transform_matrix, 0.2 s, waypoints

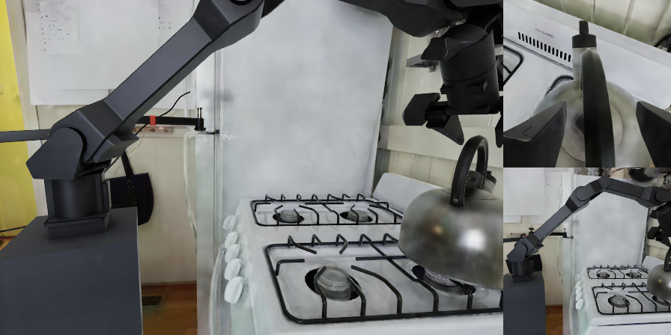R 599 -173 252, 71 10 -70, 15 -99 0, 46. Camera 78 -394 266, 41 90 -17, 91 -41 3
matrix: 0.688 0.148 0.711 0.599 0.105 -0.989 0.105 -0.173 0.718 0.003 -0.696 0.252; gripper: 0.046

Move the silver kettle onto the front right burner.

matrix: 0.684 0.133 0.717 0.607 0.095 -0.991 0.093 -0.172 0.723 0.005 -0.690 0.247; gripper: 0.047
